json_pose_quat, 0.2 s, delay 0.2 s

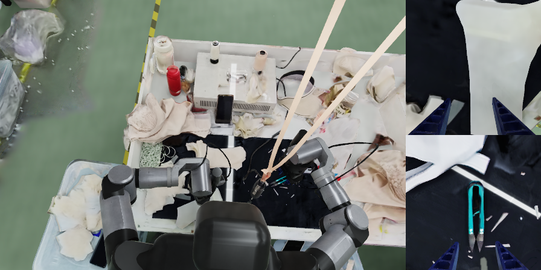R 408 -301 65, 0 0 -100, -86 -51 0, 41. L 301 61 51, 0 -1 -100, -88 -48 0, 49. Camera -7 36 1307, 43 2 -90, 7 -100 1
{"right": {"position": [0.408, -0.301, 0.065], "rotation": [0.001, -0.868, 0.496, -0.002], "gripper": 0.041}, "left": {"position": [0.301, 0.061, 0.051], "rotation": [0.002, 0.861, -0.509, 0.002], "gripper": 0.049}}

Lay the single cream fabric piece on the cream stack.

{"right": {"gripper": 0.042}, "left": {"position": [0.300, 0.060, 0.042], "rotation": [0.003, 0.860, -0.510, 0.002], "gripper": 0.048}}
